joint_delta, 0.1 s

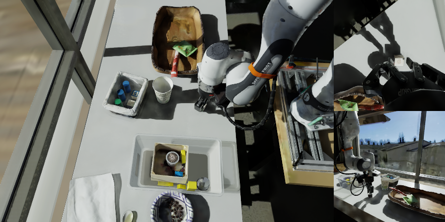R joints 1 17 -2 -148 1 166 30, 435 -6 29, 0 0 -100, 52 85 -1, 57. Camera 560 485 904, 3 -46 -89, -100 -7 0

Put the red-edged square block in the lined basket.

R498507503510499497490497
